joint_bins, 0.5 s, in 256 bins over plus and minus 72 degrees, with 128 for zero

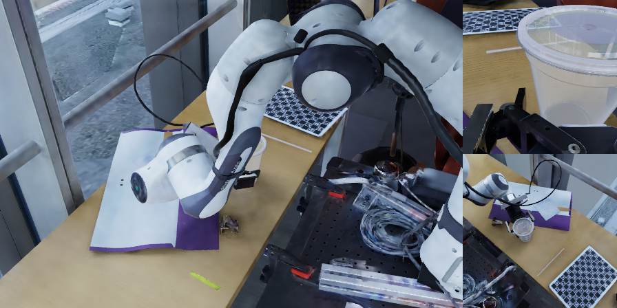R joints 20 58 -8 -93 -47 96 -28, 526 -87 40, -30 -89 -35, -95 32 0, 87. Camera 118 752 826, 37 -69 -63, -88 -48 0

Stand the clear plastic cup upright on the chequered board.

128 128 128 128 128 128 128 255
